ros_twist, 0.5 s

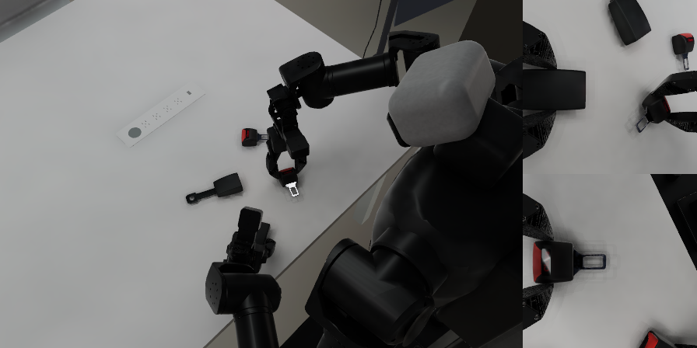R 426 -74 25, -21 9 -97, 45 89 -1, 50. L 348 120 21, 34 -59 -73, -87 -49 0, 49. Camera -40 489 1216, 37 -37 -85, -70 -71 0

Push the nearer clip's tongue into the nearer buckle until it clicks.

right_twist: {linear: {x: -0.003, y: 0.073, z: 0.002}, angular: {x: 0.01, y: 0.00, z: -0.67}}
right_gripper: {position: 0.010}
left_twist: {linear: {x: 0.004, y: -0.003, z: 0.008}, angular: {x: -0.01, y: -0.02, z: -0.01}}
left_gripper: {position: 0.004}
